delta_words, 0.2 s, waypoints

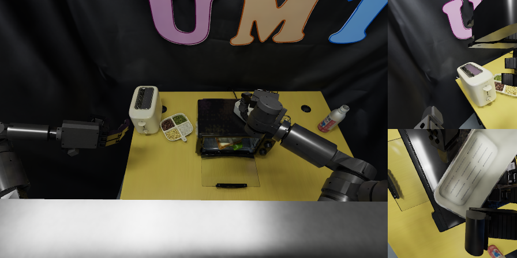R 261 661 495, -14 98 -10, -82 -17 -54, 68, tips -58 -54 144, -84 -141 146, -50 -143 139, -6 -90 64. L -378 602 405, -32 44 84, 94 6 33, 128, tips -62 48 147, -95 191 126, -74 219 119, -11 105 32. Base. Camera 910, 0 85 53, 100 0 0

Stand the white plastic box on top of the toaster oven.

R down 1 tipaway 0 open 31t499512505i495492501m487477505r500500500 L right 0 tipaway 0t500500500i500500500r500500500
